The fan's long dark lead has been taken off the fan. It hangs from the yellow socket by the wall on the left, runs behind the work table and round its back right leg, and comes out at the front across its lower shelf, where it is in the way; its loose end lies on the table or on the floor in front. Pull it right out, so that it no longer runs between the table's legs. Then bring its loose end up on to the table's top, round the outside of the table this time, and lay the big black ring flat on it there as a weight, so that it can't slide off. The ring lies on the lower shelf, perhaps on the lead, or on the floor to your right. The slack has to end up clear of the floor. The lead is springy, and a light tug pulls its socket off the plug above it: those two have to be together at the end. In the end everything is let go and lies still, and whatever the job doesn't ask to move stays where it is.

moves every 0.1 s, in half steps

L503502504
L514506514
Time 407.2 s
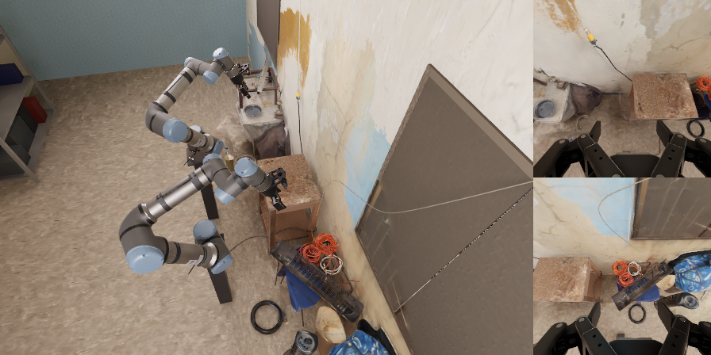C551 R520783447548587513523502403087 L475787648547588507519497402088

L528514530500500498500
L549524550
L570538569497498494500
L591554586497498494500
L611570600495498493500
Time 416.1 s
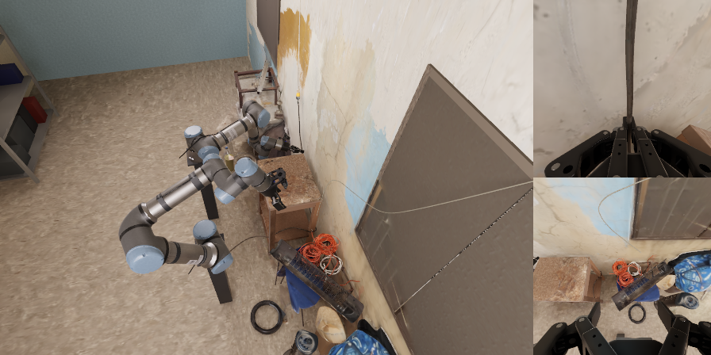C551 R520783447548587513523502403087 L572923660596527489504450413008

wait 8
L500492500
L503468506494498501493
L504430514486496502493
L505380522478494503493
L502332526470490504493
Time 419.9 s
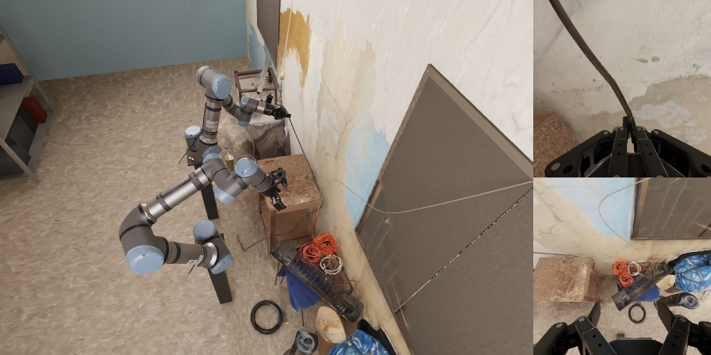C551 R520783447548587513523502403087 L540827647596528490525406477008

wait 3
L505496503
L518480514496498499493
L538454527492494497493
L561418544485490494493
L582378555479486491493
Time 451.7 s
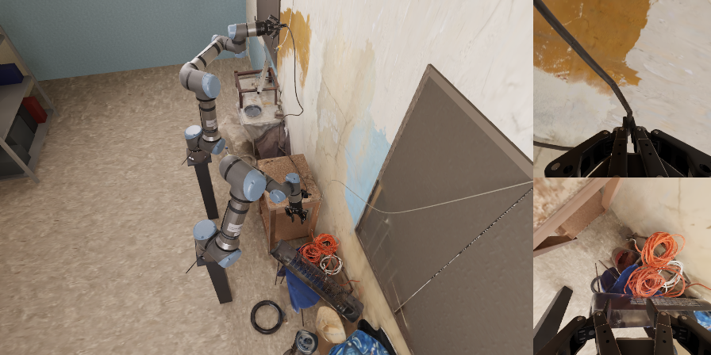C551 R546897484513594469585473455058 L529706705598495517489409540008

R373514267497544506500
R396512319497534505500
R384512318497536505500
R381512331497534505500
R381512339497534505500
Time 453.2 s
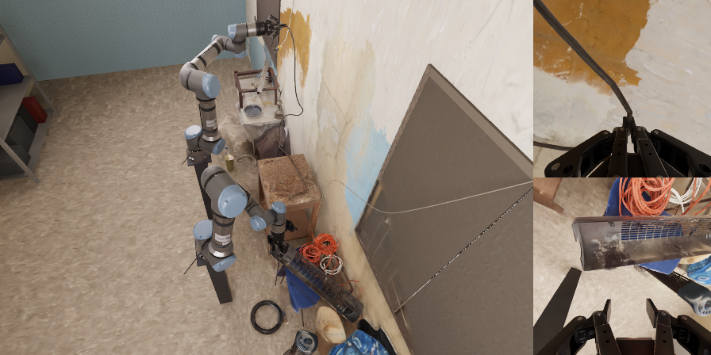C551 R516900439499593464569474432058 L529706705598495517489409540008

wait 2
R501506496500504502500
R505522479502512502500
R512546456506526501500
R518576425510542501500
R519610388514558500500
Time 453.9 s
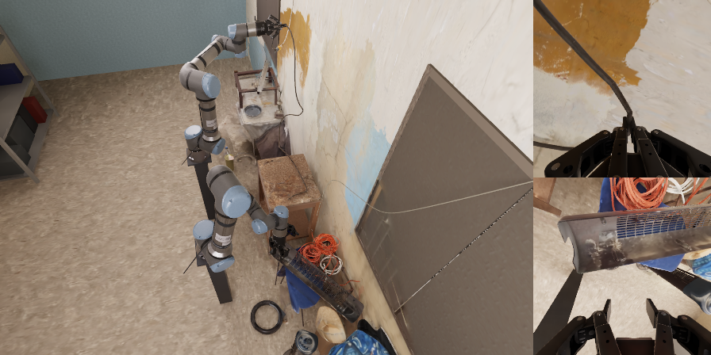C551 R517905434495594466562476426058 L529706705598495517489409540008

R512644355518572499500
R497672323522584499500
R492640356518568498500
R469658339520574497500
R443672326520578495500
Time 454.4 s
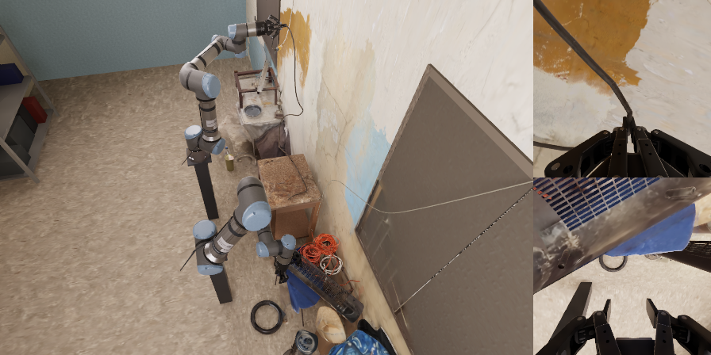C551 R517927412485597480530485406058 L529706705598495517489409540008

R448638362516562496500
R420656350517570494500
R394666349517574492500
R409632382513560492500
R387642383513564490500
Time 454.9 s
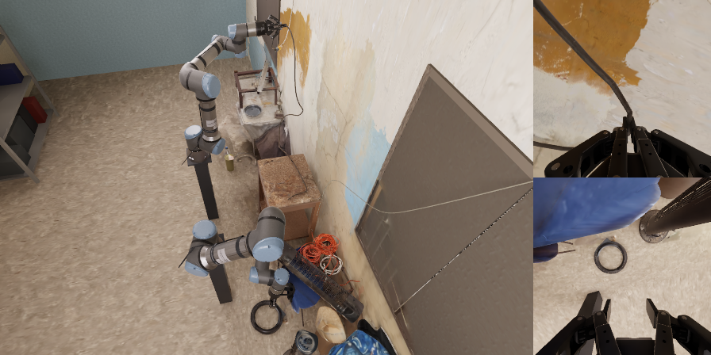C551 R505951389484599494494493400058 L529706705598495517489409540008

R374640396513562490500
R366636406513562490500
R370622423511556490500
R395594446509544493500
R429562468505530495500
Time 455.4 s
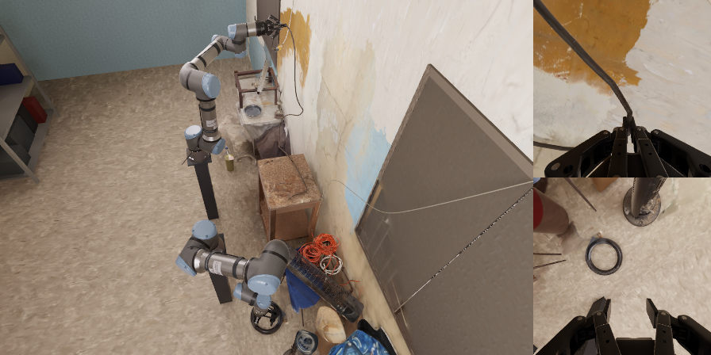C551 R487969376488599504465500406058 L529706705598495517489409540008

R459536482504518497500
R479520491502508498500
R491510495
R496504499
hold
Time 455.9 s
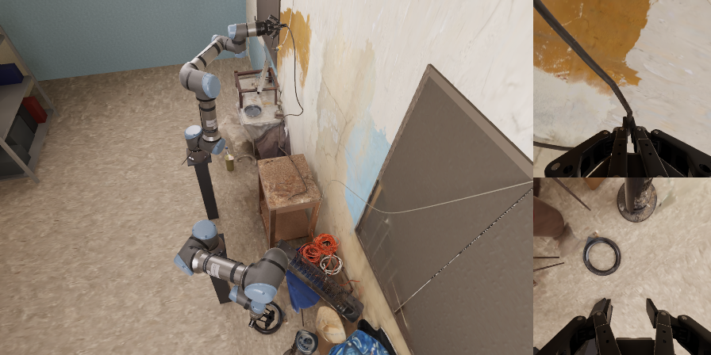C551 R483973375490599506460501409058 L529706705598495517489409540008

hold
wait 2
R506510499
R518536496
R537576491498498498500
R557624488497496496500
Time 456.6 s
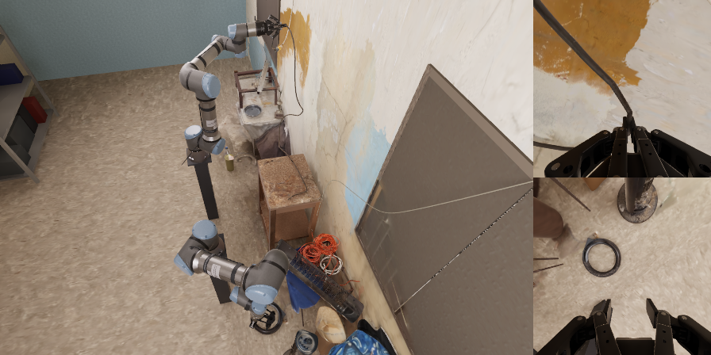C551 R485977374490599506460501408058 L529706705598495517489409540008

R571674488497494494500
R578718491495492493500
R574754498495490493500
R555704502497492494500
R544720510497492492500
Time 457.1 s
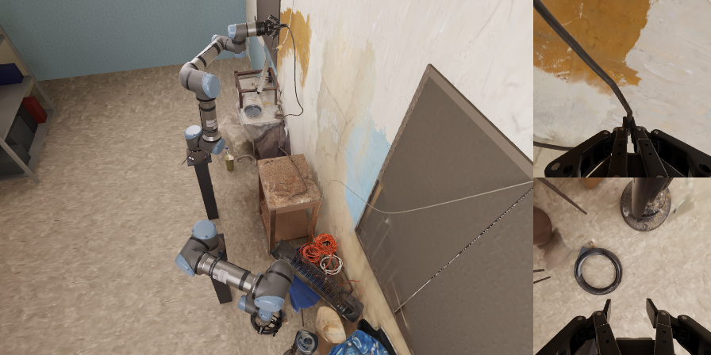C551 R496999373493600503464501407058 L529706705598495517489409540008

R527732518497492492500
R514752528495492493500
R506700525497492494500
R490700532497492494500
R478688533497492494500
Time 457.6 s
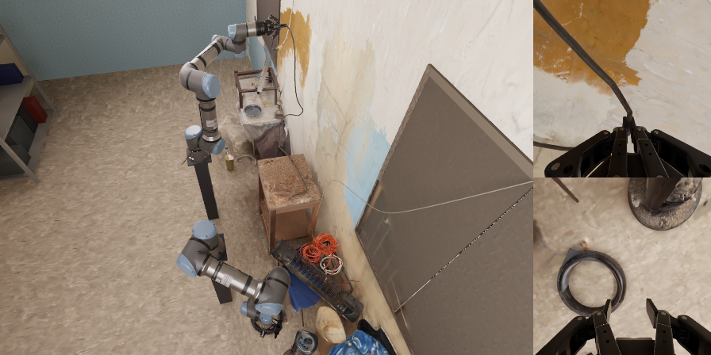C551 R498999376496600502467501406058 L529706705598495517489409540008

R469680535497492492500
R466660533497494494500
R469622527497496494500
R478580519
R488546512
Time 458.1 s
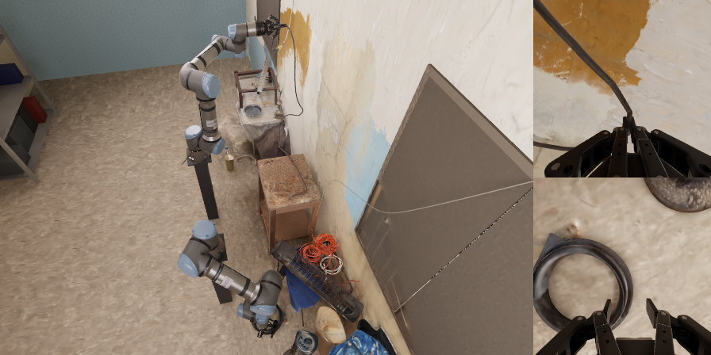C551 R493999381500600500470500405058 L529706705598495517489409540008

R495522507
R498510502
R500504502
hold
hold
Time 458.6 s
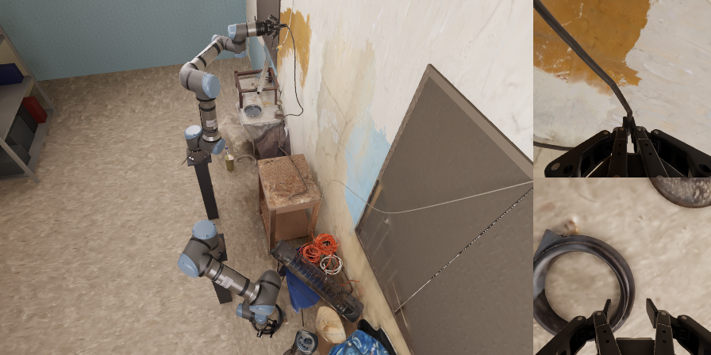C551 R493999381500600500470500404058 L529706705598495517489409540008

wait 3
R500506498500500500505
R502514498500500500505
R502522498500500500505
R500526498500500502505
R498528498
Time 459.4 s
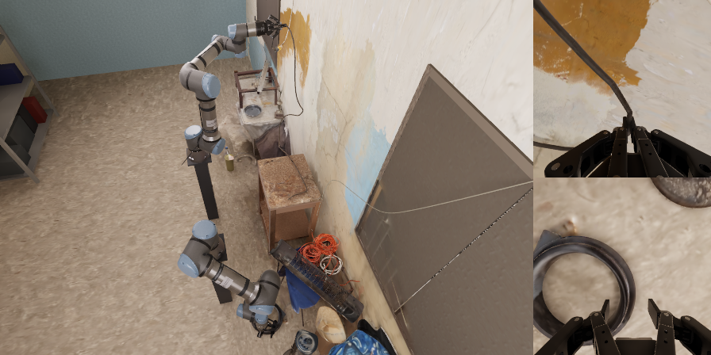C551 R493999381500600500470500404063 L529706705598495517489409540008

R498526498
R498524498
R498522500
R496520501
R496518501
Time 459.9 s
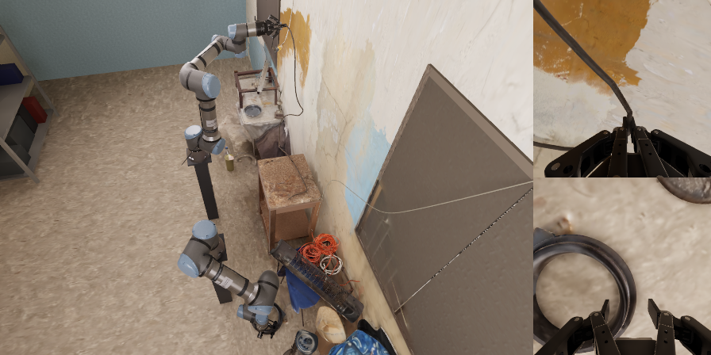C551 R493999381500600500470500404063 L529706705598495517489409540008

R496518501
R498516498
R498514498
R498512498
R498512498
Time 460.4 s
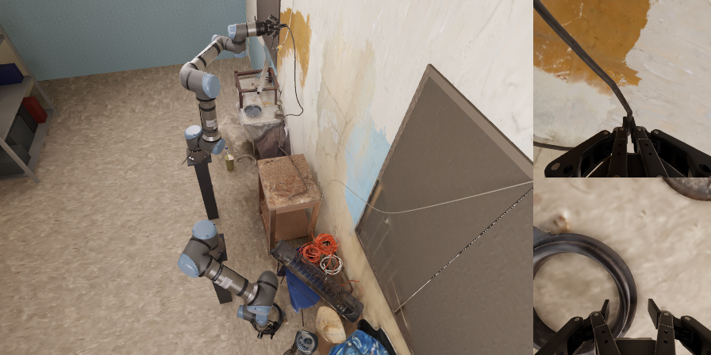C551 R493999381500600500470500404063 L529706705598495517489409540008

R498512500
R498510500
R496510501
R496510501
R498510500
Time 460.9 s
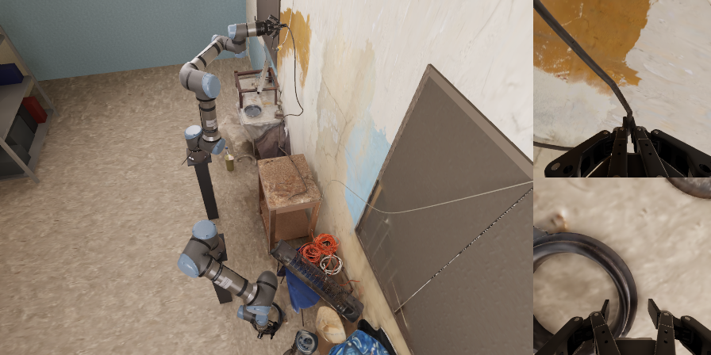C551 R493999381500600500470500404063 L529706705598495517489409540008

R498510500
R498510498
R498510498
R498510498
R496508501
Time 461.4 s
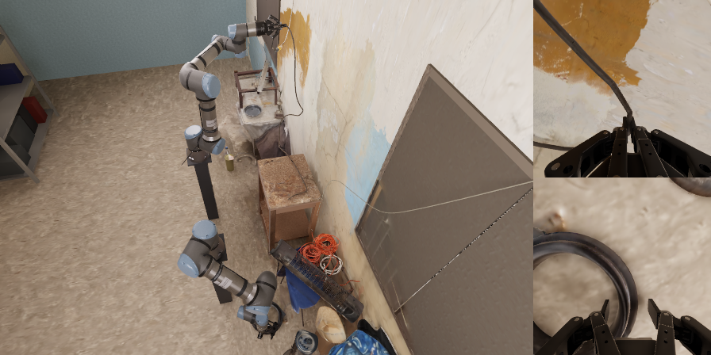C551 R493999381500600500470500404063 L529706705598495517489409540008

R496506501
R496504501
hold
hold
hold
R498500500500498500460
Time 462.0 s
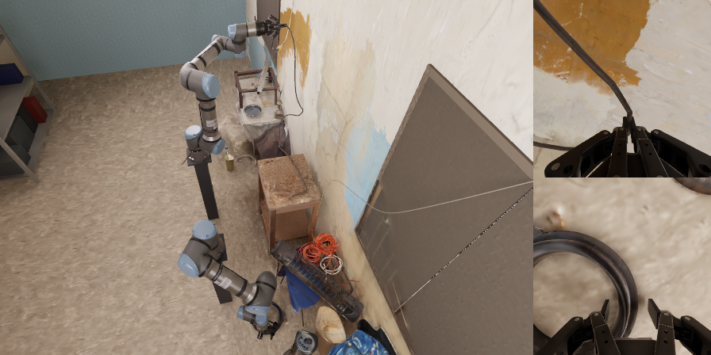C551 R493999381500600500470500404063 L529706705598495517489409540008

R500500500500498500460
R500500500500498500460
hold
R500500500500500500460
R500500500500500500464
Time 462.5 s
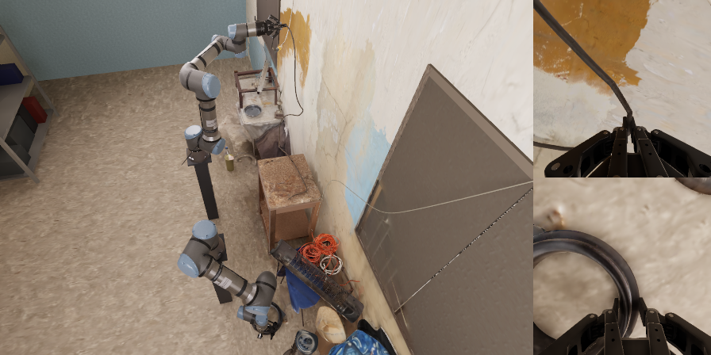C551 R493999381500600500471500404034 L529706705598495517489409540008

R500500500500500500465
R500500500500500500465
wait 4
R494490499
R487480496
R481470495
R485460492
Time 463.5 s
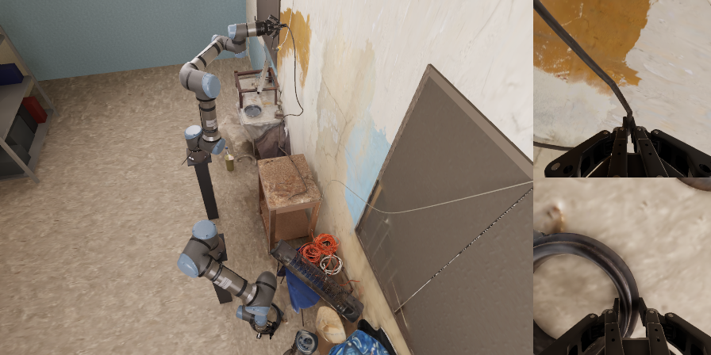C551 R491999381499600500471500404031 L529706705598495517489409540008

R483456492
R481456493500500498472
R481456493500500498478
R487466494500500498484
R500500500
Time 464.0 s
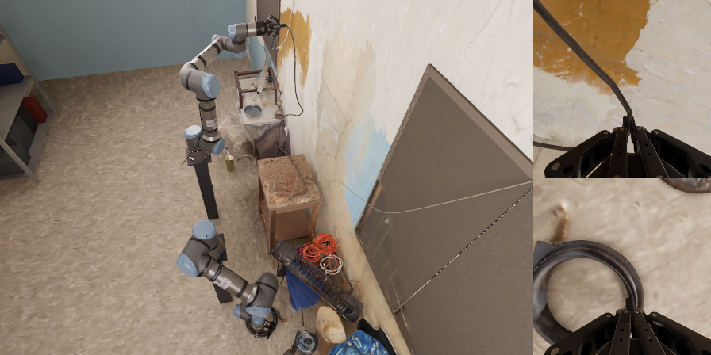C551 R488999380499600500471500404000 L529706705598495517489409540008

R500500500
R502504502
hold
hold
hold
hold
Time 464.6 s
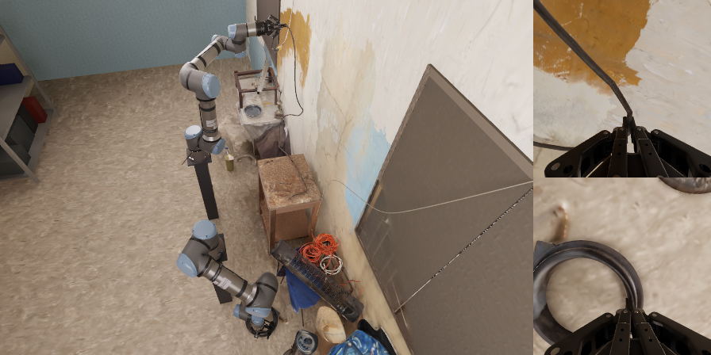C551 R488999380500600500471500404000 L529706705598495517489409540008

R493502495500500502540
R484502490500500502540
R478504485500500502540
R473504482500502502540
R477504483500502500540
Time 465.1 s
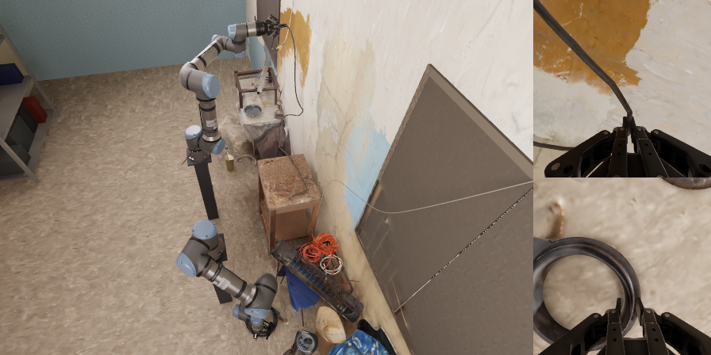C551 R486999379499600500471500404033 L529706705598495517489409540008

R484502486500502500536
R491502491500500500523
R495506495500500500523
R497512496500500500512
R500518498
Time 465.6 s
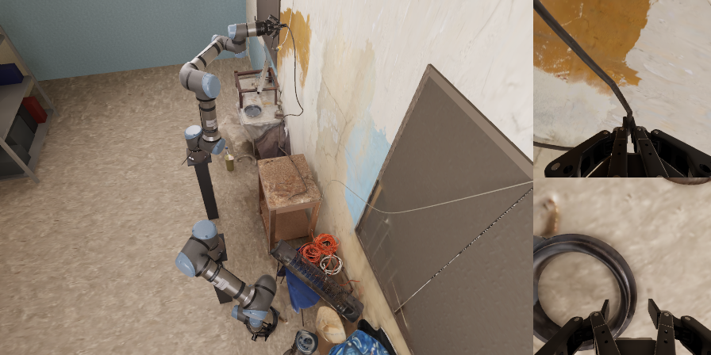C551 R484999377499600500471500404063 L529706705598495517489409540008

R498520498
R500520498
R500520498
R500516498
R500514498
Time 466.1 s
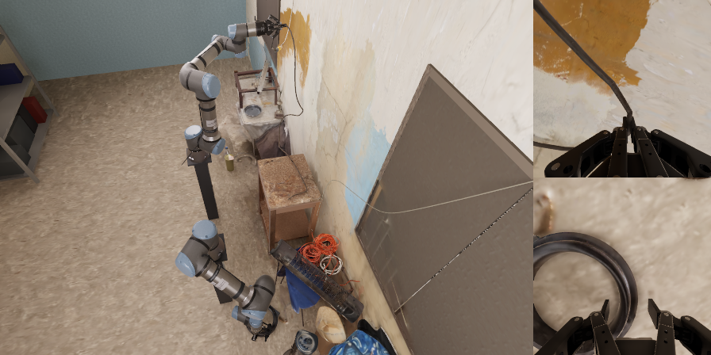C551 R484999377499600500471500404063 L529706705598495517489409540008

R500514498
R500512498
R500512500
R500512500
R500510500
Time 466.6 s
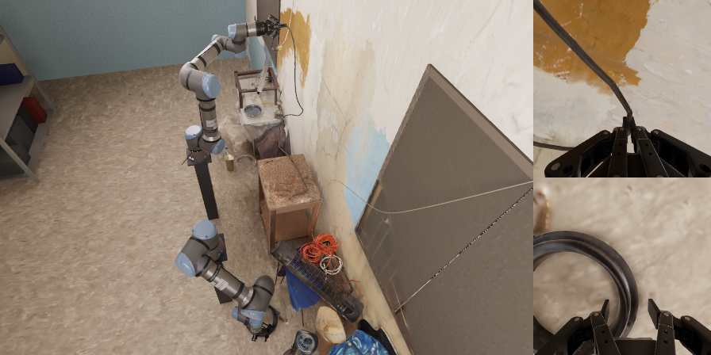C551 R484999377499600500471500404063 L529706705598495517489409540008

R500510500
R500508500
R500508500
R500508498
R500510498
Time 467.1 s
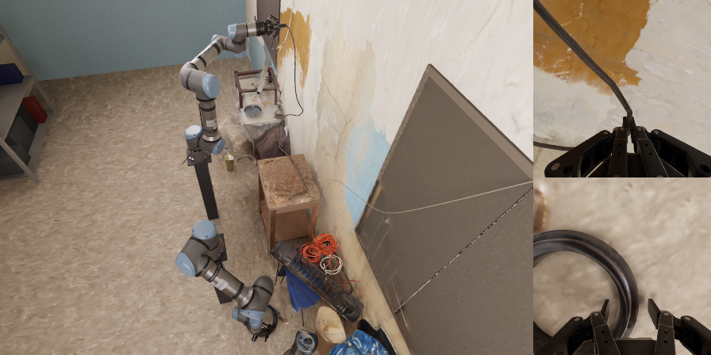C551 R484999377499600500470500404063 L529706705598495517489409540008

R500510498
R500510500
R500508500
R500508500
R500506500
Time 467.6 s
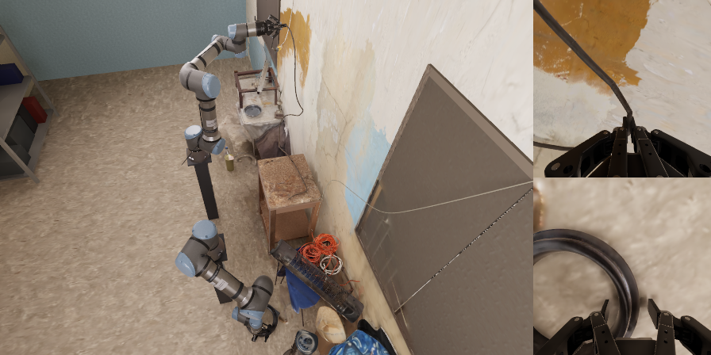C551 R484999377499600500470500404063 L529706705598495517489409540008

R500504498
hold
hold
hold
R500500500500500500460
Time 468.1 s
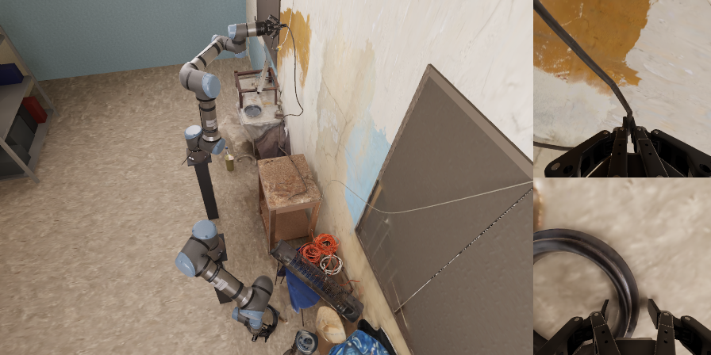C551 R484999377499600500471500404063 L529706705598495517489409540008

R500500500500500500460
R500500500500500500460
hold
R500500500500500500460
R500500500500500500464
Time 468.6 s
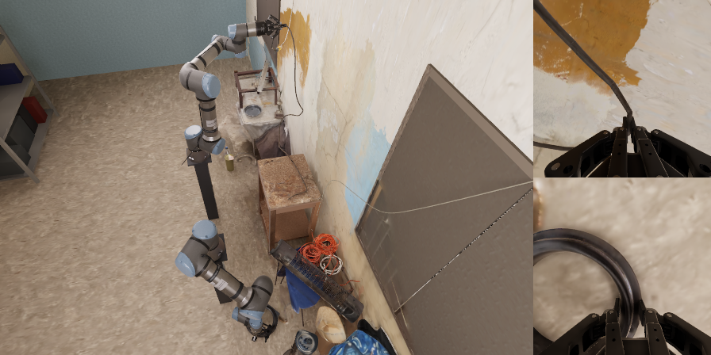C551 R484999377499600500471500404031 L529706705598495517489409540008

R500500500500500500469
R500500500500500500469
R500500500500500500469
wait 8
R500488500
R500476500
R500464500
R504454497
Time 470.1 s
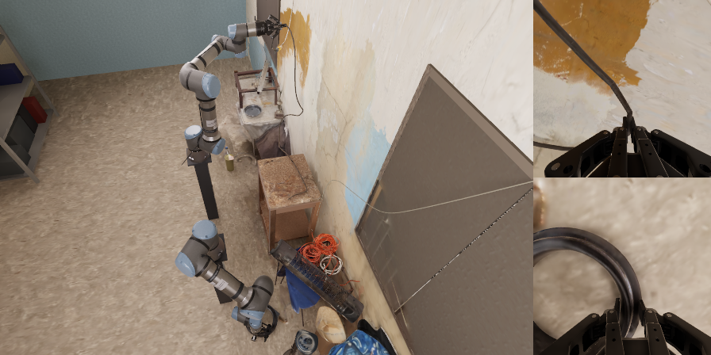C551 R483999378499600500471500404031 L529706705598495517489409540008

R506450497
R506448497
R506452497
R506464497
R506474497
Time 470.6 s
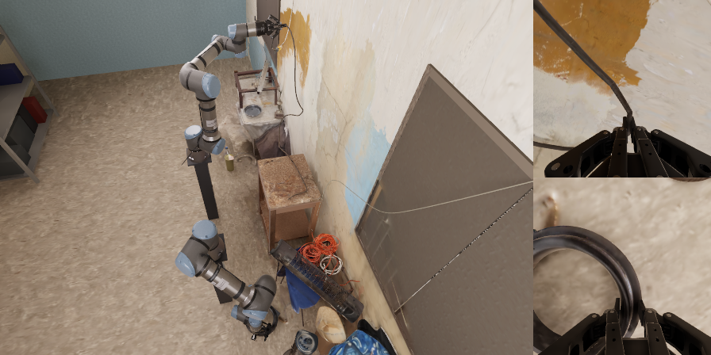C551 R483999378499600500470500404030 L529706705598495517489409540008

R506484497
R506490497
R506494497
R506496497
R506498497
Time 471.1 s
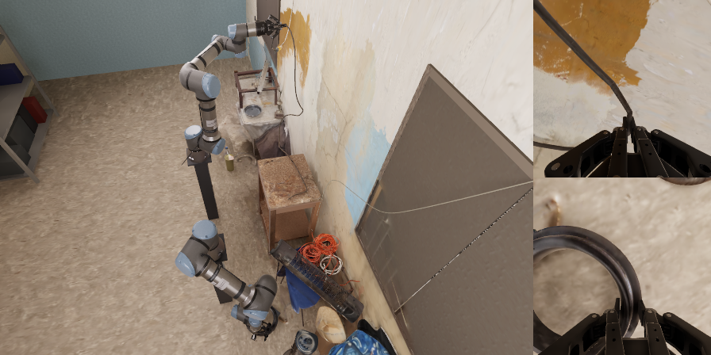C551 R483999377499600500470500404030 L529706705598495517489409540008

R506498499
hold
hold
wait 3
R499494496
R500470484
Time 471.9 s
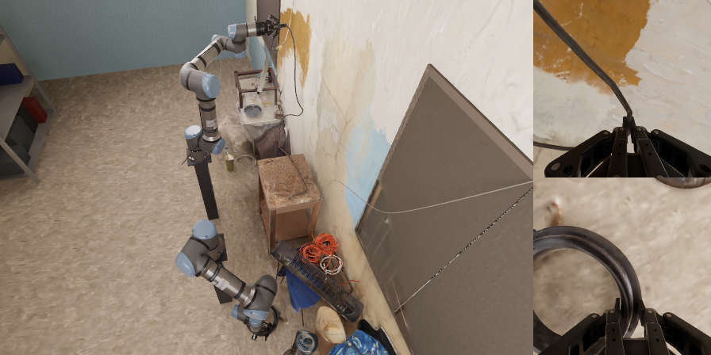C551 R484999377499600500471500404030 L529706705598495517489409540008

R499434466502502500490
R496388444
R489340425504504497490
R473296411506506497490
R452258404506508497490
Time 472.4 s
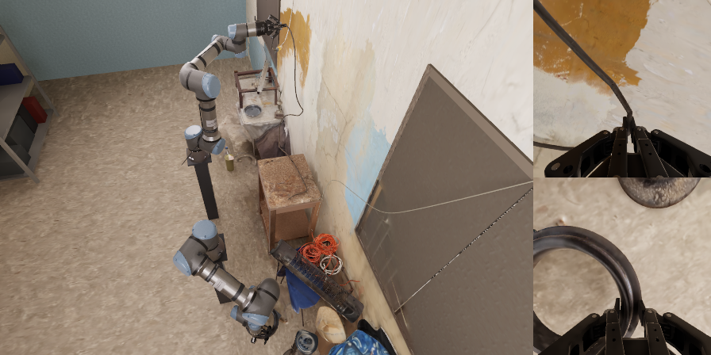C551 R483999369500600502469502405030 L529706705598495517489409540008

R455304425504506497490
R435284428504506497490
R415268439503506495490
R427314454503506495490
R410292462503506495490
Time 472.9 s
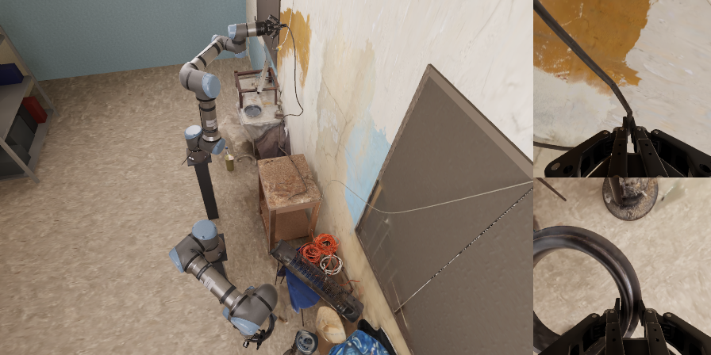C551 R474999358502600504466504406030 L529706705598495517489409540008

R395284474503506495490
R383274484503506495490
R404322493503506495490
R406336503503504495490
R417362510
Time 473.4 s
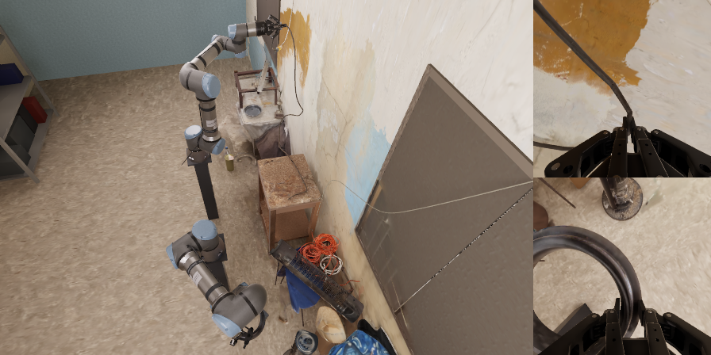C551 R459986356504600505463507407030 L529706705598495517489409540008

R433390511
R453424509
R471454506
R484476504
R490490501
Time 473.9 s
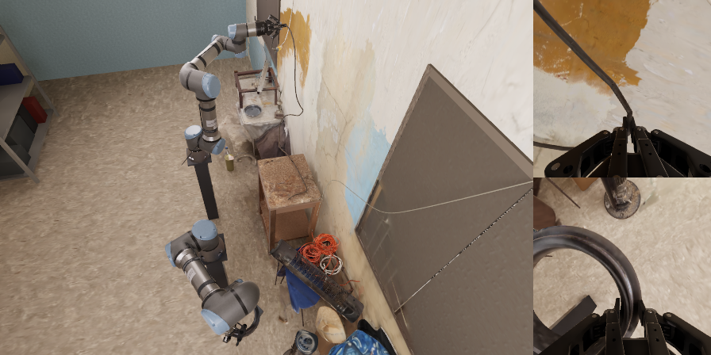C551 R453975357505600506463507407030 L529706705598495517489409540008

R494496501
hold
hold
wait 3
R508496499
R526480496
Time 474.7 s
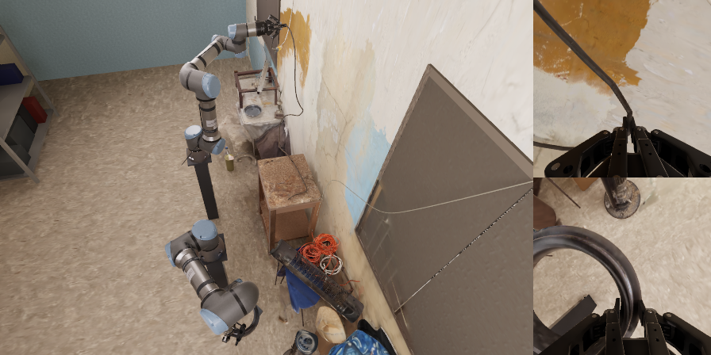C551 R452974357505600506463507407030 L529706705598495517489409540008

R550454495
R582422495498496500490
R609388501
R635358513498492502490
R652332531498490502490
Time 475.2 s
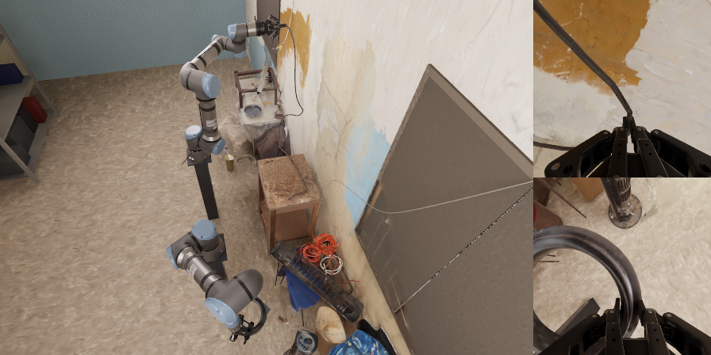C551 R465962356505600505465507407030 L529706705598495517489409540008

R661312554498488502490
R624350549498490502490
R621342570498490500490
R611334589498490500490
R609320614498488500490
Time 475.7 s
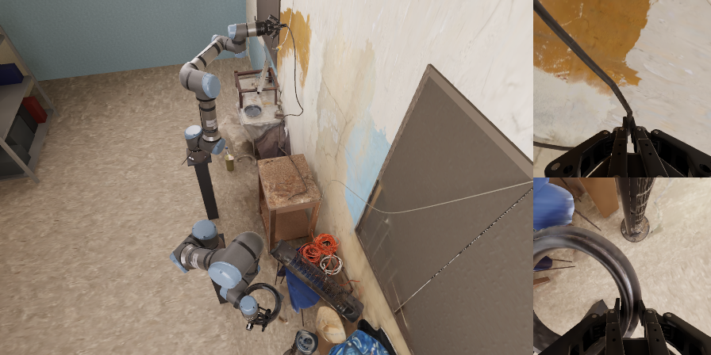C551 R486937365504600505470506405030 L529706705598495517489409540008

R598312636498486500490
R577316647498486500490
R556330652498486500490
R532350645500488500490
R515372633500490500490
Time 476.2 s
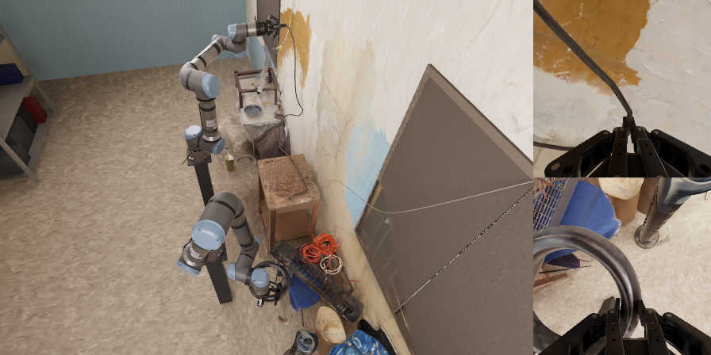C551 R498910386504600504477505403030 L529706705598495517489409540008

R500396615500490500490
R493420594500492500490
R491444568
R492466544
R493482525
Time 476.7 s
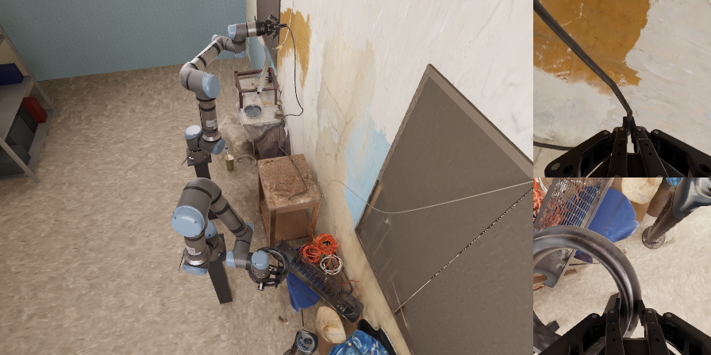C551 R498898399504600504480505402030 L529706705598495517489409540008

R496492513
R497496506
R498498502
hold
hold
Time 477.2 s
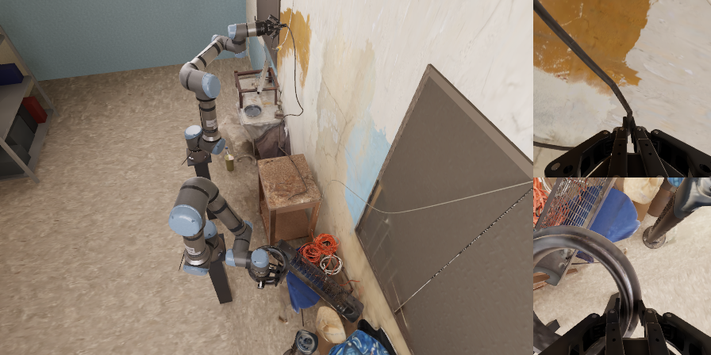C551 R497897400504600504480505402030 L529706705598495517489409540008

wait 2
R507500505
R531498516500502500490
R564496538500504502490
R606494568
R644492605499506504490
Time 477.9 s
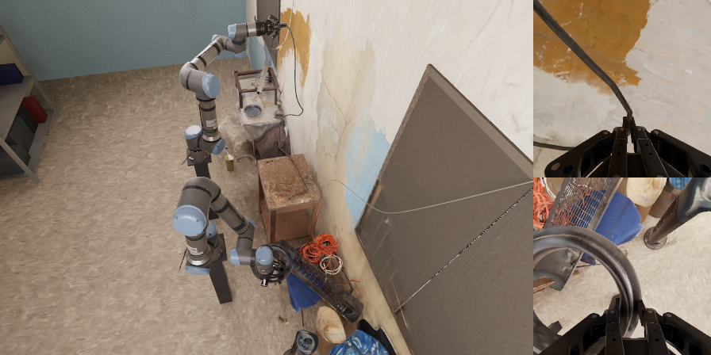C551 R504897404503600504479505402030 L529706705598495517489409540008

R676490647499508504490
R699488694499510504490
R656492664498508502490
R658492702498510502490
R653494745498510502490
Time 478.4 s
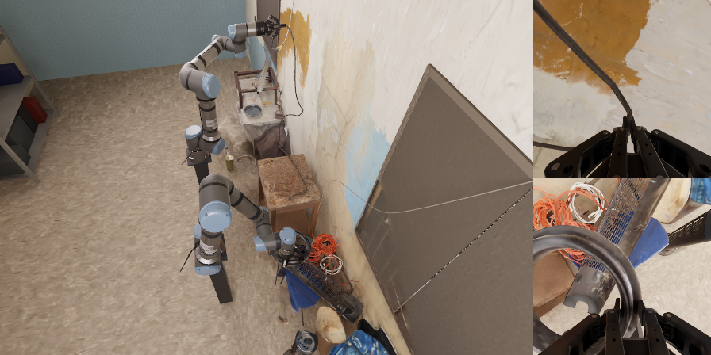C551 R527895425502600503475504403030 L529706705598495517489409540008

R619496703498508502490
R616496752498510502490
R579498691498506502490
R575498744498508502490
R561498790498510502490
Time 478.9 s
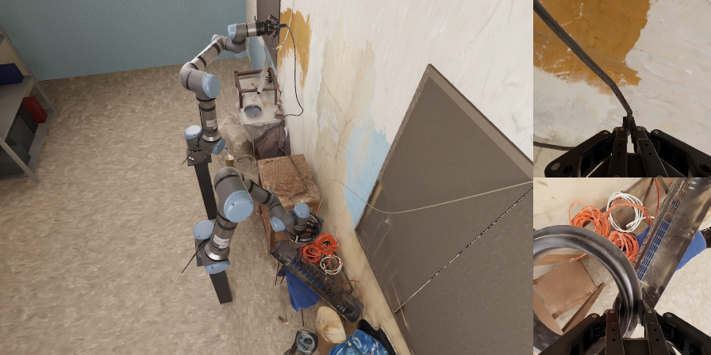C551 R546894462501600502471502404030 L529706705598495517489409540008

R544500744498508502490
R528500783498508502490
R511502708498506500490
R495502741498508500490
R476504762498508500490
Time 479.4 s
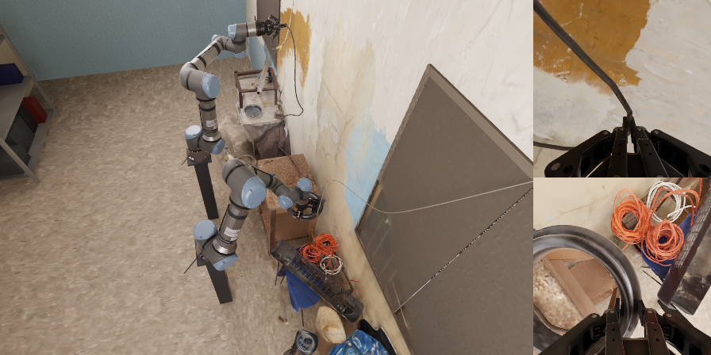C551 R550894500500600501467501406030 L529706705598495517489409540008

R475504713498506500490
R461506724498506500490
R451506711498506500490
R446506693498506500490
R451504656
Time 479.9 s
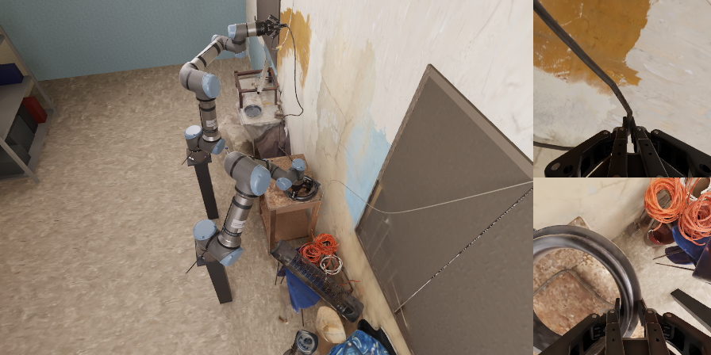C551 R544895533500600500464500407030 L529706705598495517489409540008

R464504606
R478504562
R488504532
R496502517
R499502506
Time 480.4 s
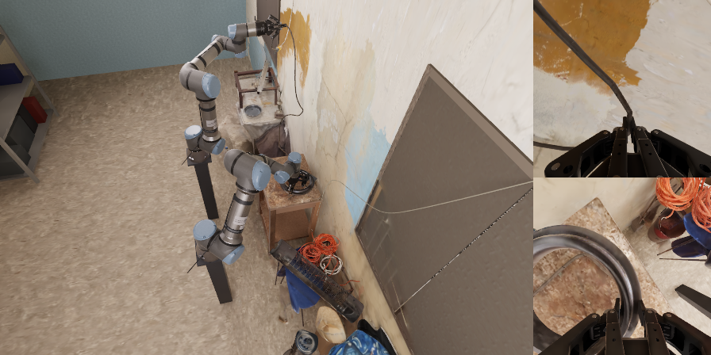C551 R540895544500600500463500407030 L529706705598495517489409540008

hold
R503500495
R503500495
R503500495
R503500495
R501500496
hold
